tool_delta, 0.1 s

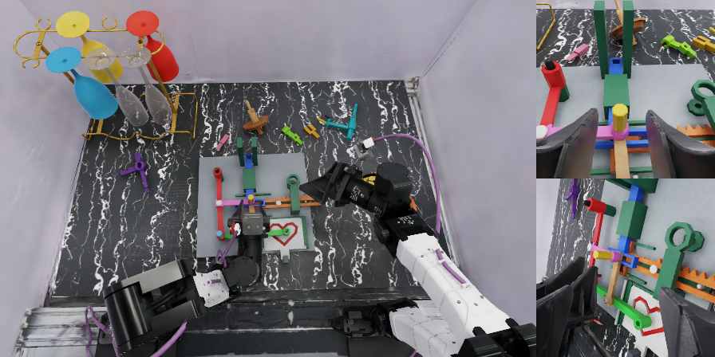R 122 669 245, -71 39 58, 61 75 25, 77. L -34 721 215, -1 -4 100, 100 -2 1, 44. Camera 839, 1 93 37, 100 -1 0

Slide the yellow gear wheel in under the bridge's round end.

R510536476478495497501 L500500500500500500501
